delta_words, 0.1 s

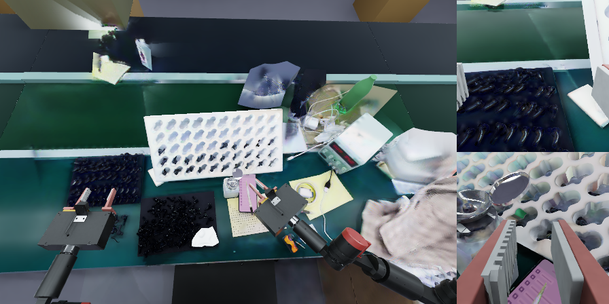R 122 639 138, -59 34 73, 77 0 63, 19. L -372 608 101, -1 38 93, 100 2 0, 70. Base. Head 0 54. Camera 784, 4 93 38, 100 -5 0

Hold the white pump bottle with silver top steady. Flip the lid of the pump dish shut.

R right 0 tipaway 0 open 1 L right 22 down 12 away 12 tipnear 1 cw 3 tipright 1 B500500500 E500499
